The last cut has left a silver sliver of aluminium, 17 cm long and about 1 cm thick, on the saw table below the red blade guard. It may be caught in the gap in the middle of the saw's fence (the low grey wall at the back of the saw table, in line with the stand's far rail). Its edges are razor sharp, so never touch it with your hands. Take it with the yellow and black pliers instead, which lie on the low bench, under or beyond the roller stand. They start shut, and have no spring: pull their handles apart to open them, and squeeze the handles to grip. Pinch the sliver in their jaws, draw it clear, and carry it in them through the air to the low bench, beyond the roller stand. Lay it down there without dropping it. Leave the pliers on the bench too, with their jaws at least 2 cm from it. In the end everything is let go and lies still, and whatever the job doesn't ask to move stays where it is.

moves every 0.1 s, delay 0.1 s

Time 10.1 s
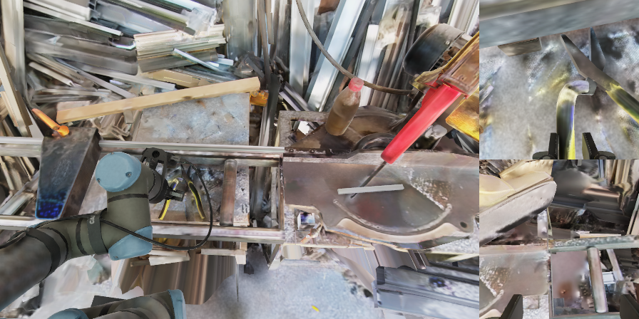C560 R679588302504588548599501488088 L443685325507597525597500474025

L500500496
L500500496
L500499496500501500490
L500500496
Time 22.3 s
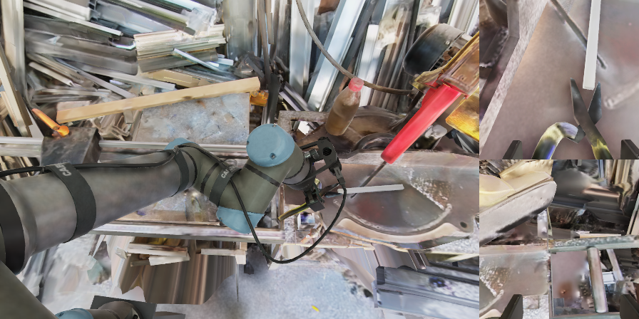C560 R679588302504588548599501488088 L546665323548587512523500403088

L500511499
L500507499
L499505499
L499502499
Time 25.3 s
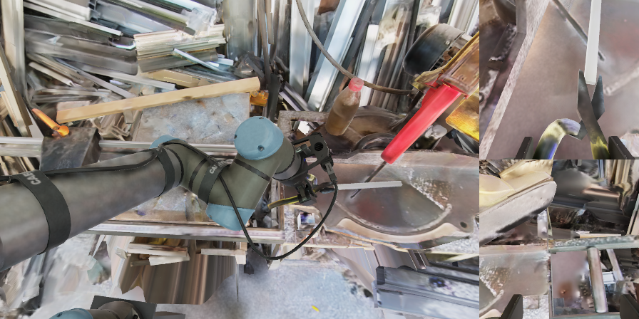C560 R679588302504588548599501488088 L539660324549587511521500402070

L460474506
L457473507
L455472507
L455472508
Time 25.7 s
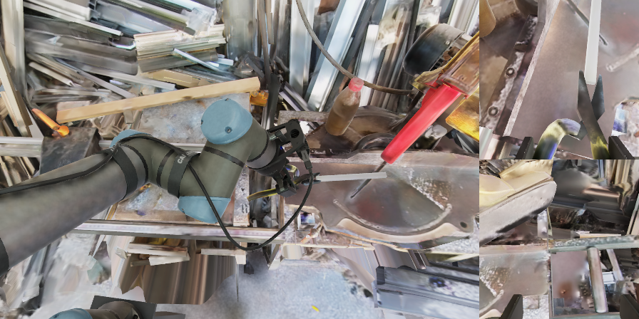C560 R679588302504588548599501488088 L524651326549587511521500402070

L455471507
L455471508
L455471507
L455471508
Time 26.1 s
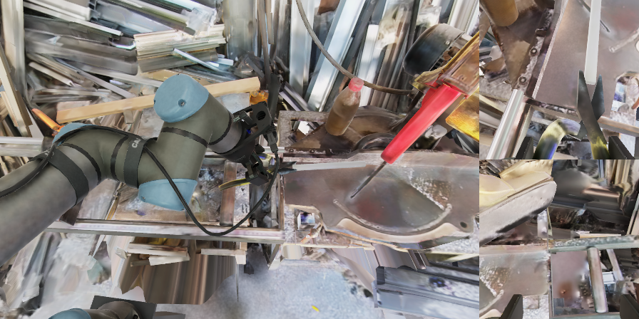C560 R679588302504588548599501488088 L508641329549587511521500402070

L471481505
L488491503
hold
hold
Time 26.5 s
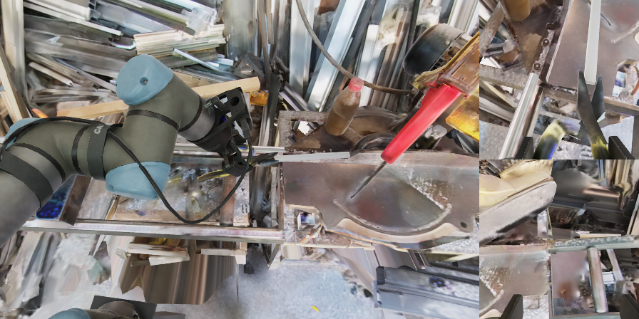C560 R679588302504588548599501488088 L500636330549587511521500402070

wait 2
L496501510
L485506535
L465513570500500501490
L443525600499499501490
L421537616
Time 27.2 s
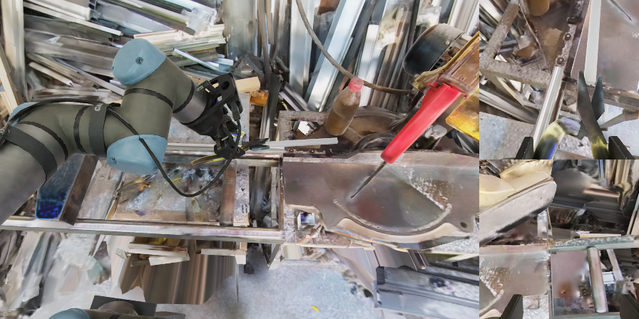C560 R679588302504588548599501488088 L490639351548587511522500402070

L442529578
L432535574500499500490
L420543573
L427539566
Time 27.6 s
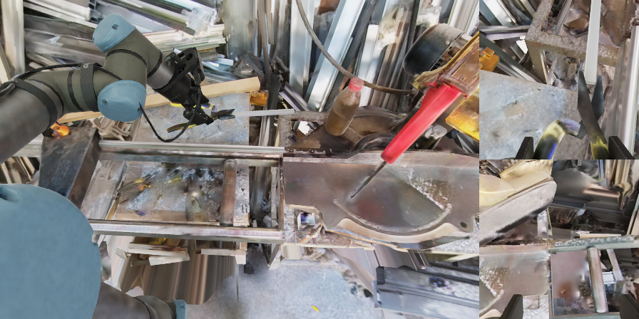C560 R679588302504588548599501488088 L464653383548587511523500403070

L432539550500499499490
L439536538
L435538539
L471518516
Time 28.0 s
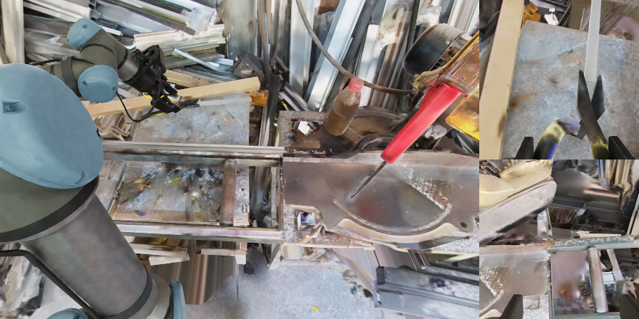C560 R679588302504588548599501488088 L440667399548587512524500403070

L493505503
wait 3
L500506500
L500512500
L500518499
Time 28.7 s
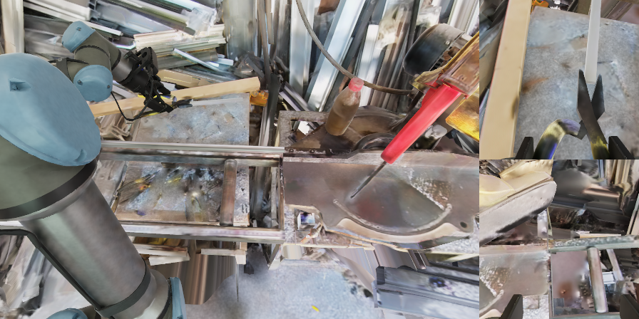C560 R679588302504588548599501488088 L438669401548587512524500403070

L500519499
L500518499
L500518500
L500517499
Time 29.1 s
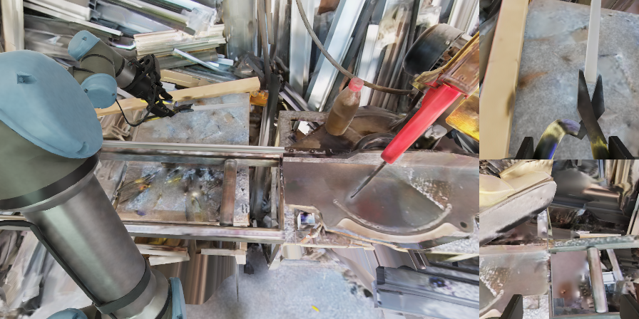C560 R679588302504588548599501488088 L438675401548587512524500403070

L500517499
L500517499
L500518499
L500518499
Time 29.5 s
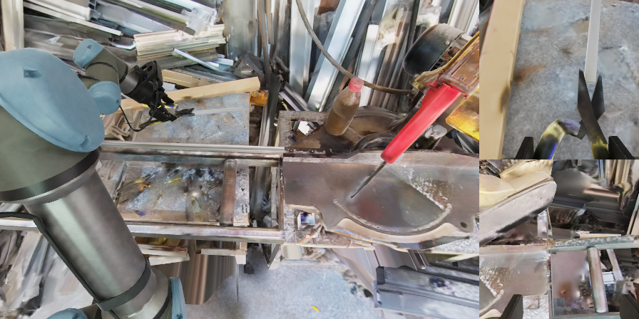C560 R679588302504588548599501488088 L438681401548587512524500403070

L500515499
L500513499
L500513499
L500510499
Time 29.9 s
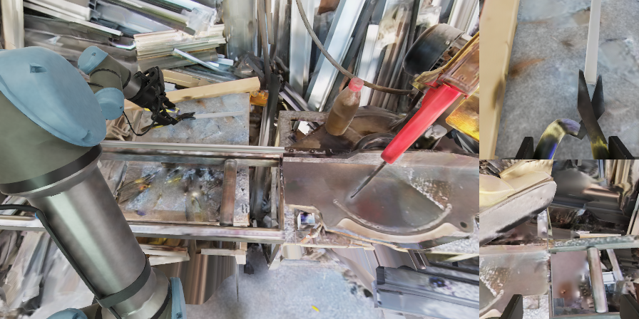C560 R679588302504588548599501488088 L438686400548587512524500403070

L500509500
L500507500
L500509499
L500509499
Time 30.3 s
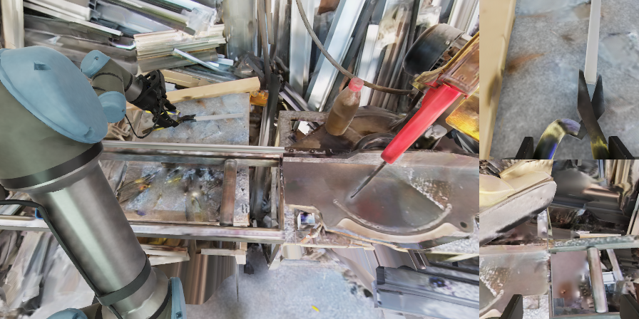C560 R679588302504588548599501488088 L438688401548587512524500403070

L500507499
L500504500
L500502499500500500518
L500501499500500500518
